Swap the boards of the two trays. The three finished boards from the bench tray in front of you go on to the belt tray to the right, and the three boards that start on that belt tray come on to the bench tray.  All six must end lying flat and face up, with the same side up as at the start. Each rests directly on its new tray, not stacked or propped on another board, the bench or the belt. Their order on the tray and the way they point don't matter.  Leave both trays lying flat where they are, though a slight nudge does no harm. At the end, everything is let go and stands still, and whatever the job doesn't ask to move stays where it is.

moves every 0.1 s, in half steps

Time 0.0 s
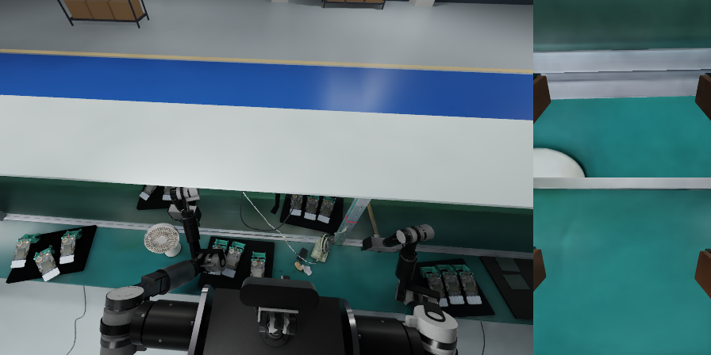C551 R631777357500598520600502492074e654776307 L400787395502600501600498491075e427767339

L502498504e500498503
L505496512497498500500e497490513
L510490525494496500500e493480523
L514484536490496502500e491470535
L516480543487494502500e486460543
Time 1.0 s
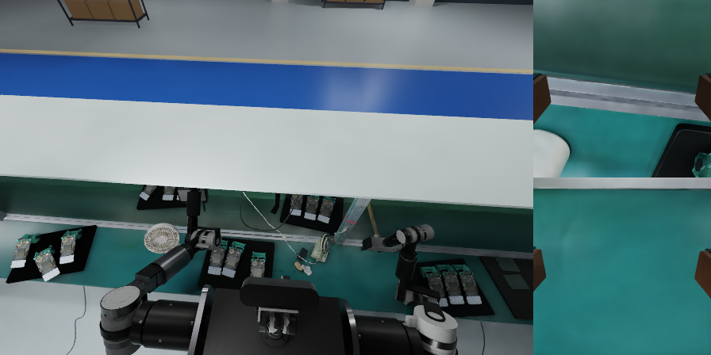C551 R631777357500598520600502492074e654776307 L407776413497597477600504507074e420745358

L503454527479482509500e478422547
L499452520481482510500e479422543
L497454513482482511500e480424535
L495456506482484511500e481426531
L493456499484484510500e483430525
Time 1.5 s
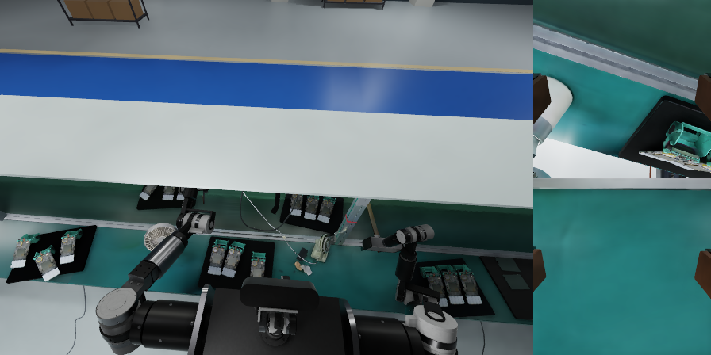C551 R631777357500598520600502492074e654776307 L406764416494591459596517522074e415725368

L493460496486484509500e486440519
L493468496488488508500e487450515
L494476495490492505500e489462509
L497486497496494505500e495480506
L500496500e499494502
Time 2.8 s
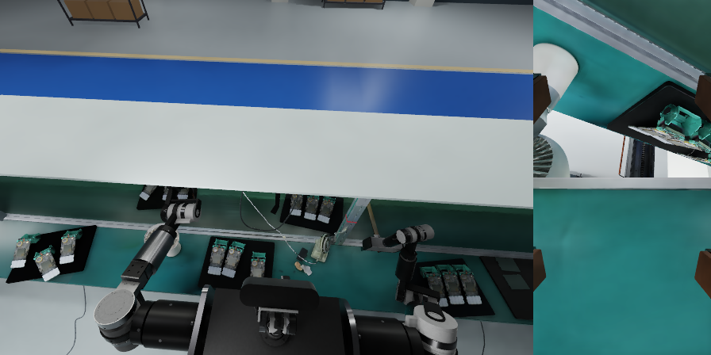C551 R631777357500598520600502492074e654776307 L392762415514585450589512544074e397714372

L368516496502448462500e349496490
L364502495506444457500e344492478
L368486493510446458500e349488466
L381472494512450465500e371488459
L405472497511462472500e400486463
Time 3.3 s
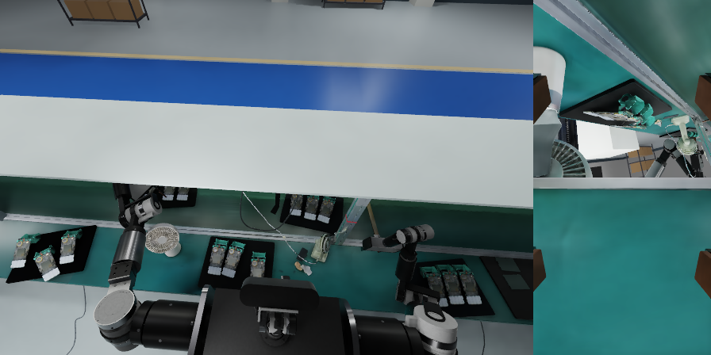C551 R631777357500598520600502492074e654776307 L358760414563573475556479580074e361712365

L442480497507478482500e437488475
L479492497502492494500e479496490
hold
hold
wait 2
L487508499502496501500e493506496
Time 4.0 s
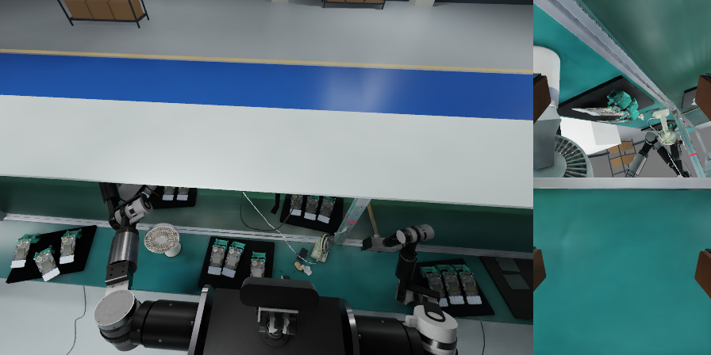C551 R631777357500598520600502492074e654776307 L353758414569570482549474583074e352712361

L452530500506488505500e475526483
L406554501514480512500e448548462
L363568492518474521500e431566442
L330570479522472530500e417572422
L309558466527476536500e408570401
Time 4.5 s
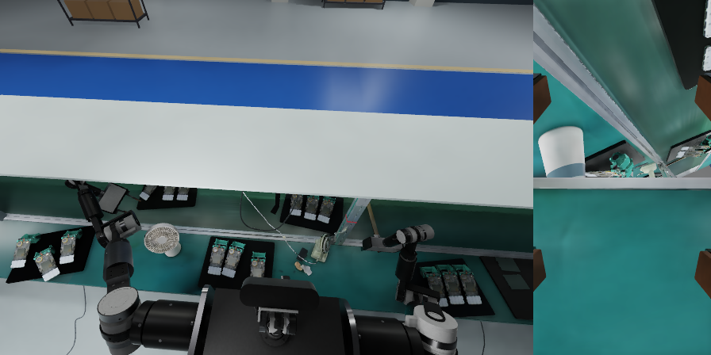C551 R631777357500598520600502492074e654776307 L318773413555583510536466587074e336725347

L307536456527484545500e404556385
L324508452525494551500e403538373
L359486454520506550500e409512373
L407474464517518547500e419488379
L456474475511526542500e430468391
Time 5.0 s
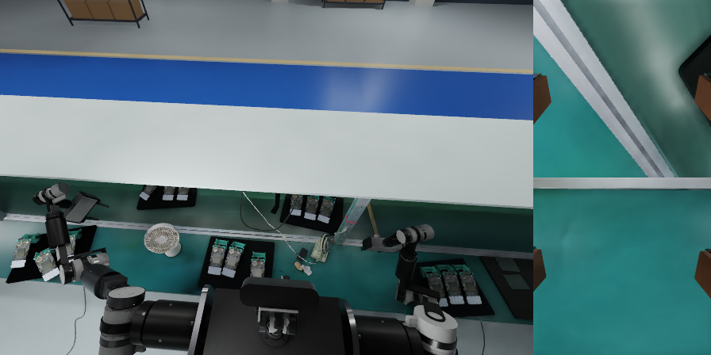C551 R631777357500598520600502492074e654776307 L282770404515594532556465575074e312730315

L500484482504532532500e443452410
L530498484500534524500e456446432
L543510484497530516500e468450451
L542516486494524510500e481460470
L528510490496514505500e489476485
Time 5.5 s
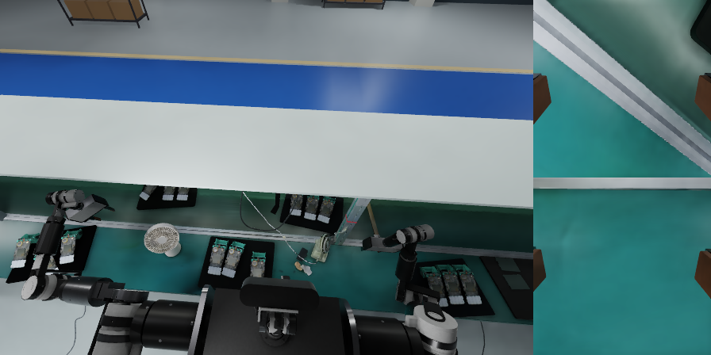C551 R631777357500598520600502492074e654776307 L290770401508596529579477557074e302718300

L510504495e497492492
hold
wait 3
Le500502497
L499504502502500501500e500504494
L497508503504500501500e499506489
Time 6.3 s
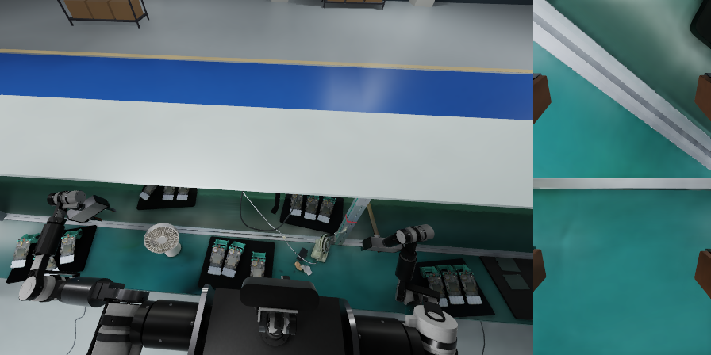C551 R631777357500598520600502492074e654776307 L291771401507595529580477556074e302718299

L496510502507498501500e499508483
L496512502507498501500e497508479
L496516502509500502500e498508477
L492516503511500502500e498510472
L492516501511500502500e498510469
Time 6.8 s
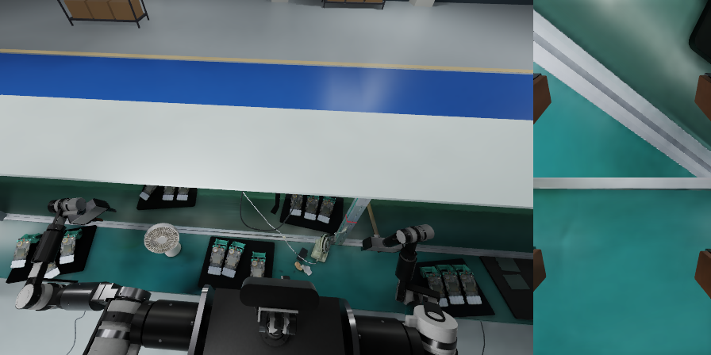C551 R631777357500598520600502492074e654776307 L289774403506592539580472554074e301720292

L493512502513500503500e496508465
L492510501514500505500e497506460
L493508499514500505500e497504458
L494504498517500504500e497502455
L496498499519502506500e497498452
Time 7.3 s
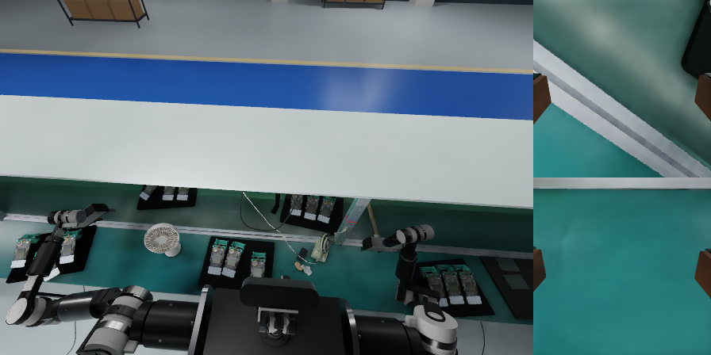C551 R631777357500598520600502492074e654776307 L287775404502584554581467548074e300721281

L498494496518504507500e497492455
L503488497518504507500e497488455
L508484497518506507500e497484455
L514476499520508507500e497478455
L523474498520508507500e497474458
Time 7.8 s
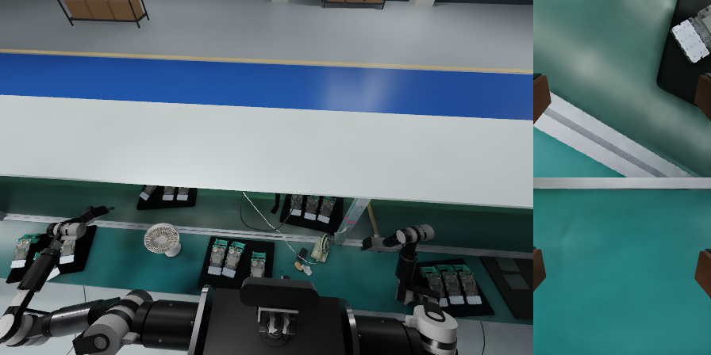C551 R631777357500598520600502492074e654776307 L290768405500571571586464536074e299717269

L531470498519510506500e497472460
L538466499519512506500e499468465
L547464498519512506500e499464467
L556464496517514504500e498462472
L562462496516514503500e500460476
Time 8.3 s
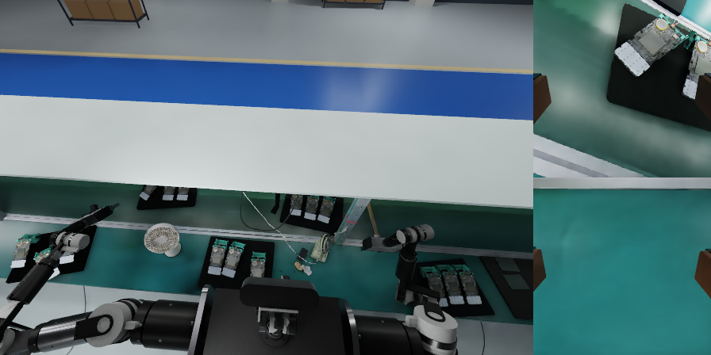C551 R631777357500598520600502492074e654776307 L303756406506555583591463518074e299707259

L569462497517516502500e499460480
L575464496517516499500e500458484
L578466493514516499500e499458489
L580466490513518498500e499460492
L581466489514516496500e500462494
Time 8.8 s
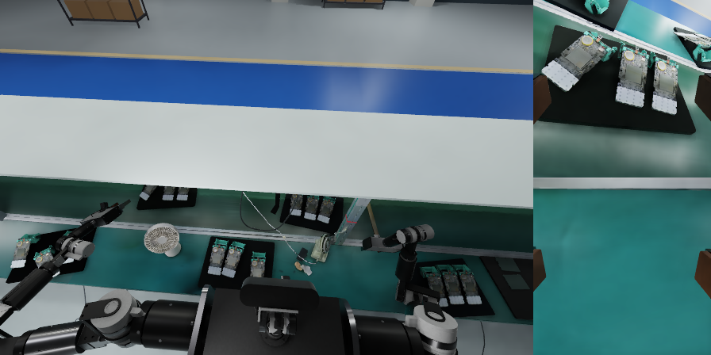C551 R631777357500598520600502492074e654776307 L325744405521540589592460496074e299696256

L580468487512514495500e500464497
L578472486511516494500e502466501
L576474486509514492500e500468506
L570478484508512494500e500474506
L563474486509512492500e500474506
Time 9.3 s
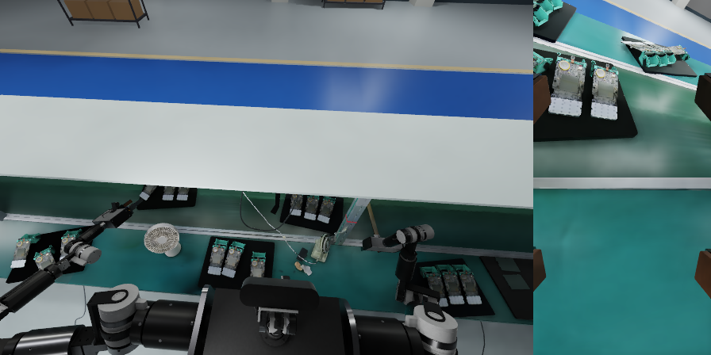C551 R631777357500598520600502492074e654776307 L345734402535528589587456479074e299688256

L554480486507510492500e500478506
L549486487505510494500e500484506
L540484490505508494500e500486506
L529488491501504496500e502488504
L522492493501504496500e500490503
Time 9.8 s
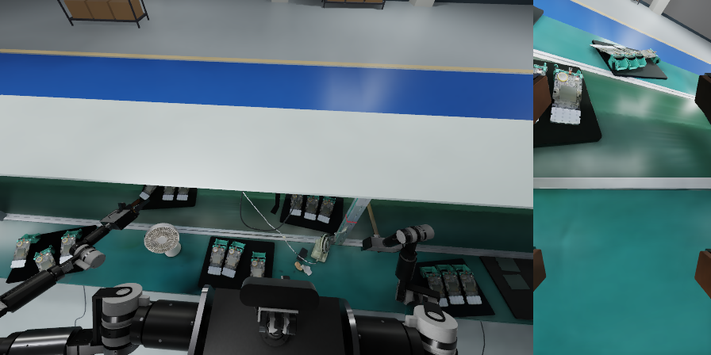C551 R631777357500598520600502492074e654776307 L357729399543521588583452471074e299684258

L512496495e500496503
Le500498500
hold
hold
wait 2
L496498499500500503500e500496497
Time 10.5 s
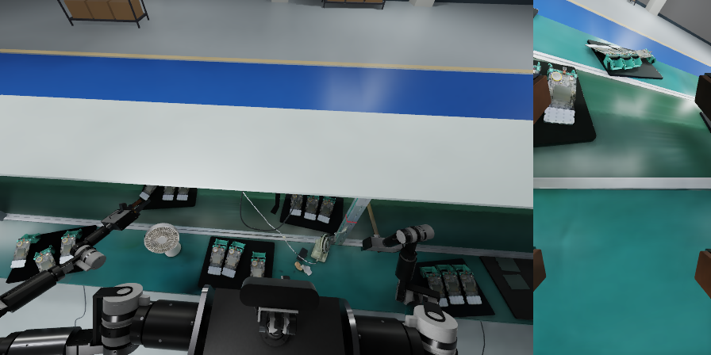C551 R631777357500598520600502492074e654776307 L357729398544521587582452470074e300681257

L485490492504500511500e505478488
L475482483506500521500e510454479
L469476475506502532500e520428475
L473466474507506541500e528406477
L484460473506510548500e537388488
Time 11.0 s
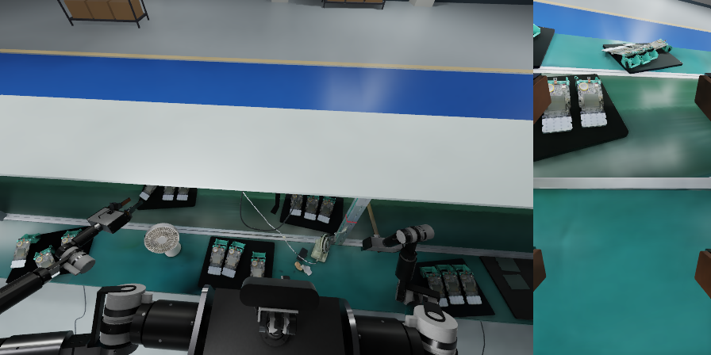C551 R631777357500598520600502492074e654776307 L351721393540527588591480464074e305664254

L505460476507518556500e550372504
L533464481504528562500e561362524
L563476486501536562500e574360549
L591494490497544561500e584366574
L617516488494552559500e593378594
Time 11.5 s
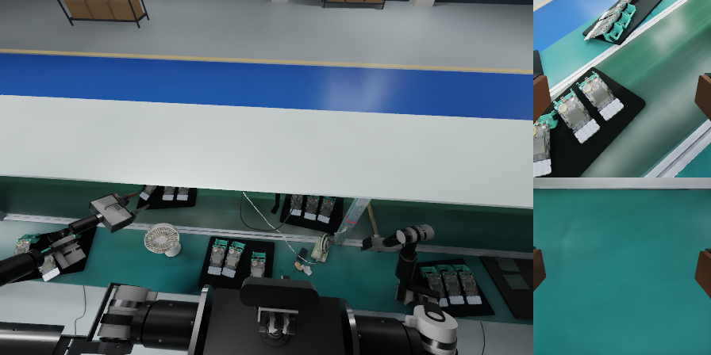C551 R631777357500598520600502492074e654776307 L368714388547549573569531435074e324629265

L636538481491558553500e600396614
L645558470486562546500e602418623
L645572459484562539500e597442627
L633578448485560532500e592462620
L615576441486554522500e581480608
